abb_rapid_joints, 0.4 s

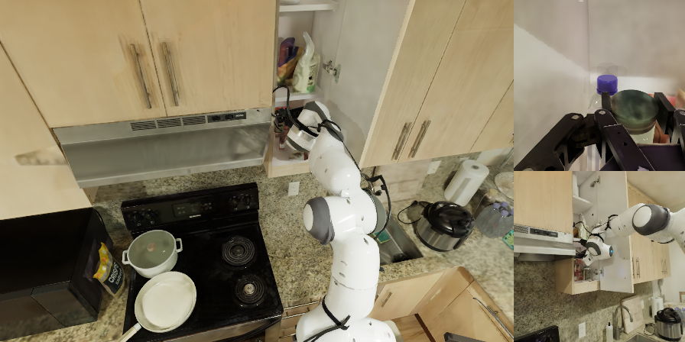R joints -19 24 18 -77 116 162 57, 872 -70 840, 97 24 -2, 24 -97 -1, 44. Camera -218 289 1463, 74 -16 -65, -21 -98 0
MoveAbsJ [-19.0,24.5,17.5,-77.4,116.3,161.6,56.9], vmax, fine, tool0;
g_MoveTo 44.4;

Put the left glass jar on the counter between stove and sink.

MoveAbsJ [-19.2,24.2,17.8,-76.8,117.1,161.9,56.1], vmax, fine, tool0;
g_MoveTo 4.1;
